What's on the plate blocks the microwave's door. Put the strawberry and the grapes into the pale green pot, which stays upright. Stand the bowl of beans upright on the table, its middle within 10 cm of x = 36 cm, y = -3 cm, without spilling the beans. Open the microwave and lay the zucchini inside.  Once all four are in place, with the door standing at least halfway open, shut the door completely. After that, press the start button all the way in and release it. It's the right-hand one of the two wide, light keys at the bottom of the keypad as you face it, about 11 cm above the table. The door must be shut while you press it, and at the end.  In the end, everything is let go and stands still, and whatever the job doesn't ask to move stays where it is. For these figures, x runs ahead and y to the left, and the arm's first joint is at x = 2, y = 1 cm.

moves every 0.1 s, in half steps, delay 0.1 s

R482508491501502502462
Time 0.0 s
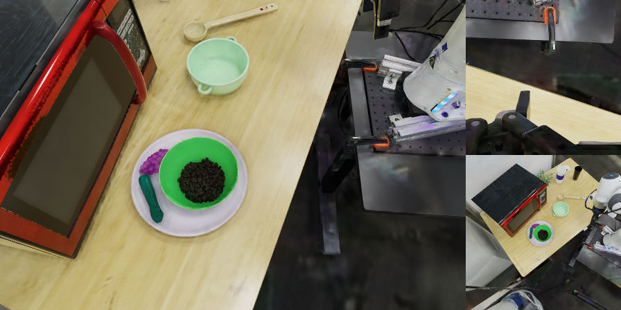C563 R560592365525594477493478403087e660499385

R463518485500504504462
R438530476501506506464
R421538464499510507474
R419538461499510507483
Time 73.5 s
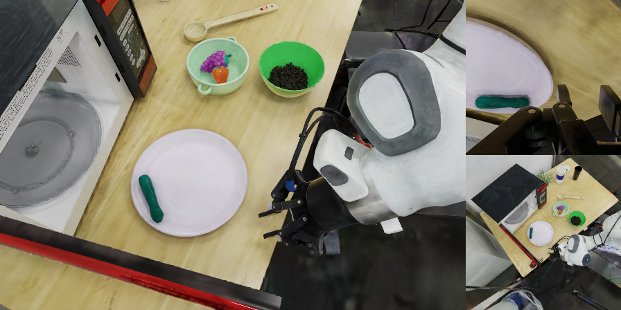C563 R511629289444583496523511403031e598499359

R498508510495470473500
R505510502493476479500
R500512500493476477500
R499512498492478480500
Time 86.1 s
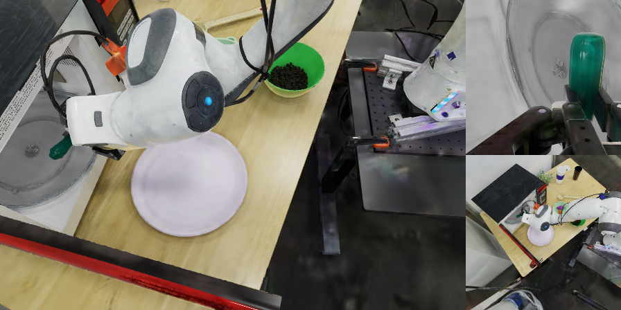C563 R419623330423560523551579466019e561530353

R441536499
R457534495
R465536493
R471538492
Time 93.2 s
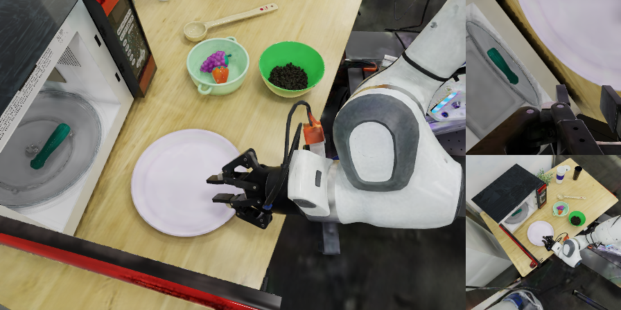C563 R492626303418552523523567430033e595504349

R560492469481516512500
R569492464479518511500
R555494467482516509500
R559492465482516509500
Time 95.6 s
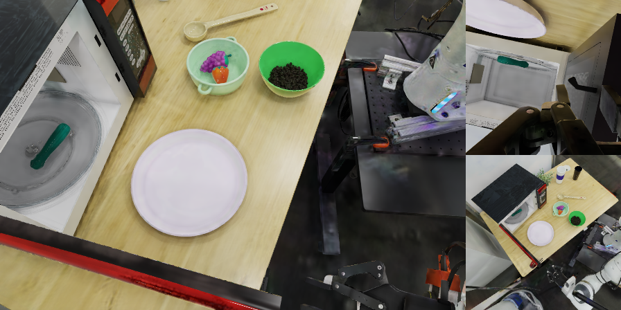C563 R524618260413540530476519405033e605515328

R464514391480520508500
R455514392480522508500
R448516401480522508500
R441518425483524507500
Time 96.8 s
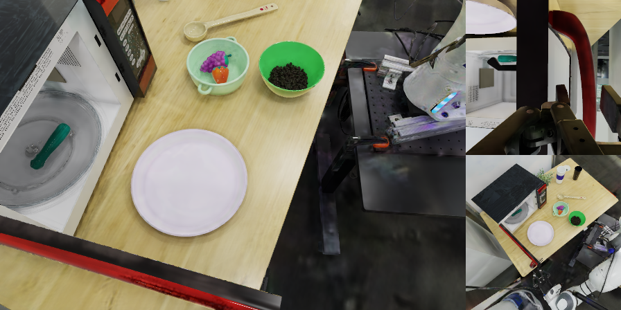C563 R506614244416536541456500410033e599533315

R469522493499508494500
R472522494501508493500
R472522494502508495500
R470522495502508495500
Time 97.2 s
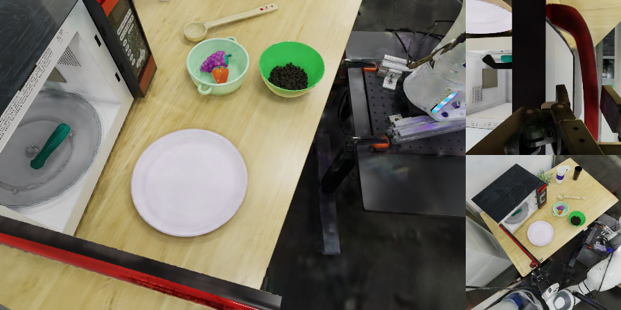C563 R503614245417537543454500411033e598534315

R469524496502508495500
R473524496499506494500
R478524493499506494500
R484524490499504494500
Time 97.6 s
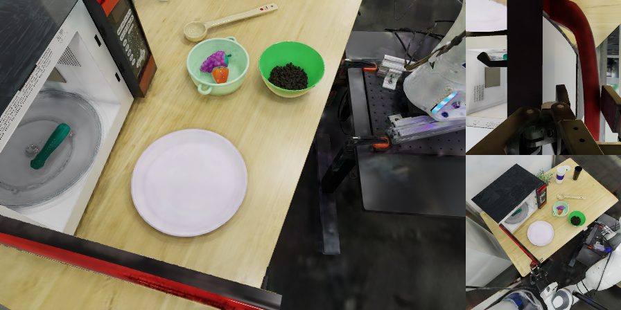C563 R501614246418536545452500412033e597535315

R487524489499504494500
R489524488501504493500
R489524488501504493500
R486518487
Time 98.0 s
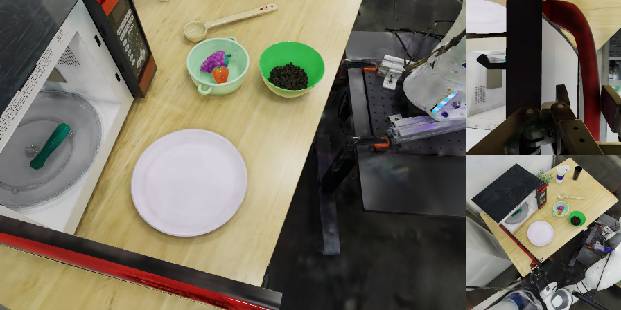C563 R501616247419538546451502413033e596537314

R486508487
R489496488
R494488489
R499486494
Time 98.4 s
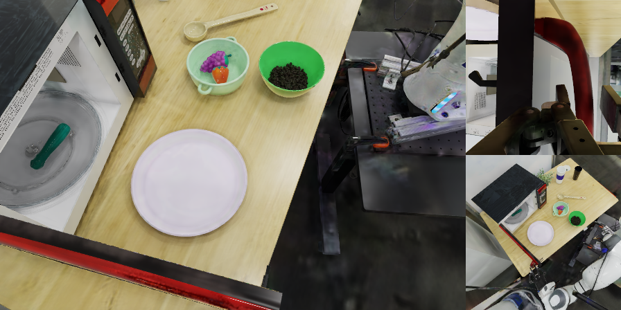C563 R499618245420539546450502413033e595540313

R503490496
R504496500
R505500502
R505500504
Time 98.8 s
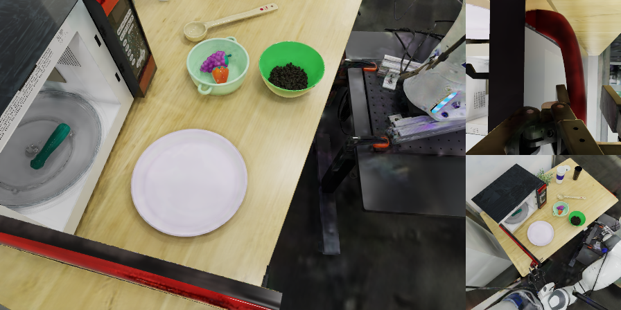C563 R499617245420539546450501413033e595540313

R505500504
R505500504
R505500502
R504500503
R504500503
R502498504
R502498504
R501496502
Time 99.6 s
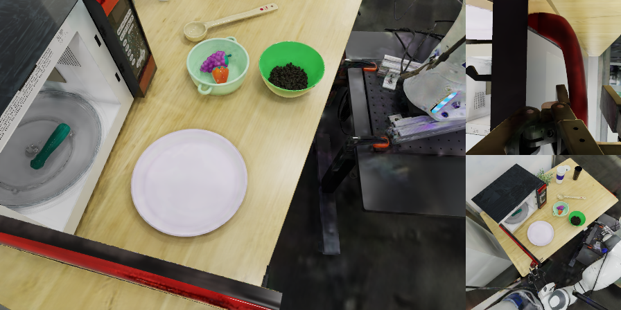C563 R499618245420539546450502413033e595540313

R501496502
R501494502
R501494502
R501494502499500503467
R500496500499500503467
R500498500499500503469
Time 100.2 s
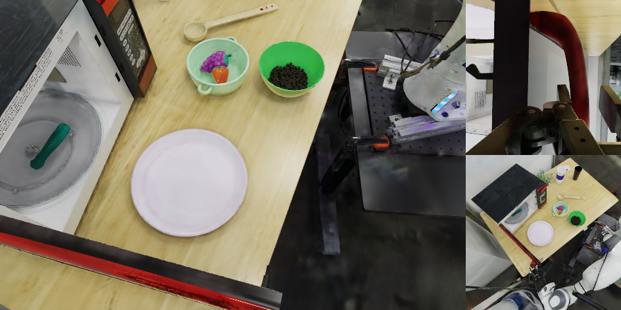C563 R499617245420539546450502413021e595540313

R497500499499500503479
R497500499498500501483
R497500499498498501483
R497500499498498501483
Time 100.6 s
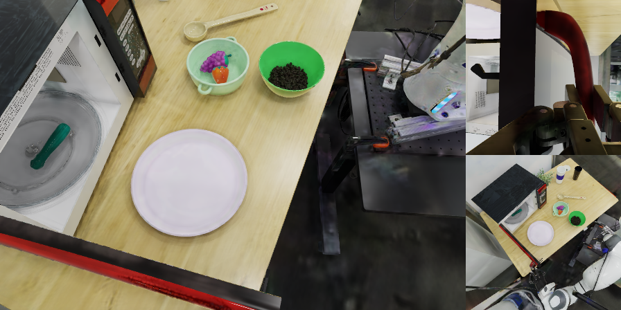C563 R500617245420539546450502413017e595539313

hold
hold
hold
hold
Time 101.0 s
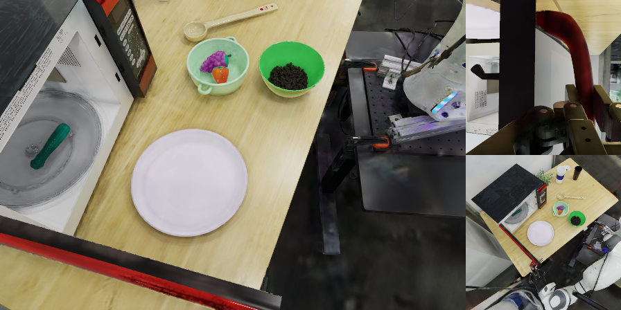C563 R500617245420538546450501413017e596539313

R502500512500494500490
R508500525500488500490
R517500554500484500490
R524500577499482498490
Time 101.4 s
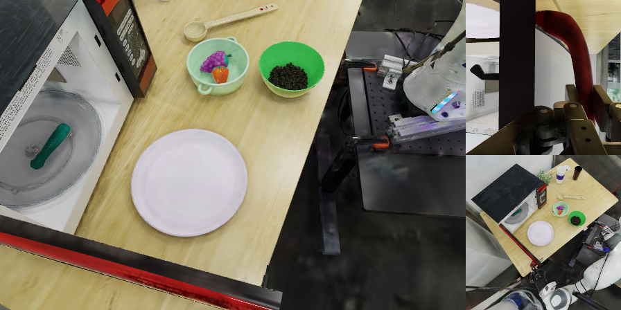C563 R500617247418538543453501412017e596534316

R522500569499486498490
R523500583497488495490
R522500594498490492490
R523500605496490488490
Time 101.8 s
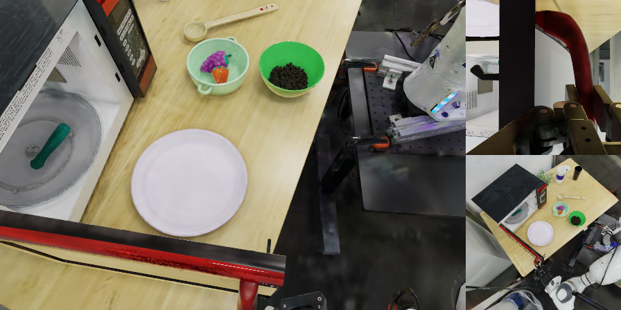C563 R503617254415538537460500408017e598524322

R521502615495490482490
R517502620492488475490
R513502621490488472490
R507502622491488469490
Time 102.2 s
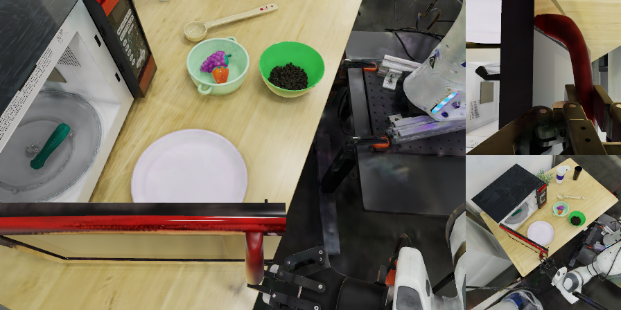C563 R506617270416547529467500405018e600511335

R502502621491488469490
R497502616492488468490
R491504613494486467490
R486504608495486469490
